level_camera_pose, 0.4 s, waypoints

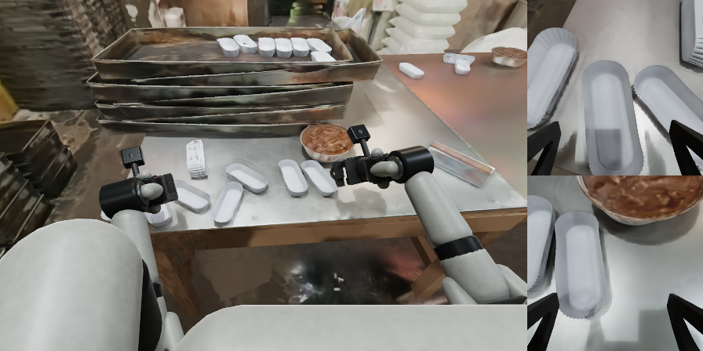R 232 511 528, -20 72 67, 96 0 28, 89. L -299 512 447, -26 70 66, 93 0 37, 89. Base. Camera 606, -1 71 71, 100 1 0
R558628382480572567596500528089 L425628362474570566593500537089 B500500500

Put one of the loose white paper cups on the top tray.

R551631386475572565593500536089 L425631362470571564591500542089
